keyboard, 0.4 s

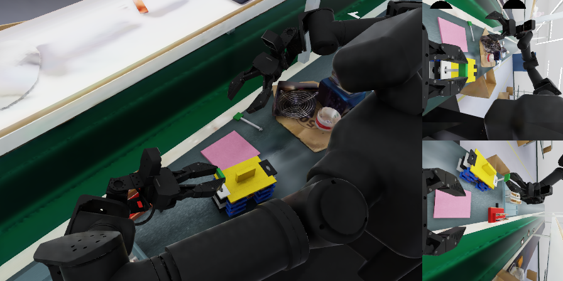R 87 709 738, -61 55 -57, -68 0 73, 75. L 14 691 461, 85 31 43, 46 0 -89, 33. Camera 862, 0 77 64, 100 0 0

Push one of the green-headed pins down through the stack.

R> x1 L> f12 x13
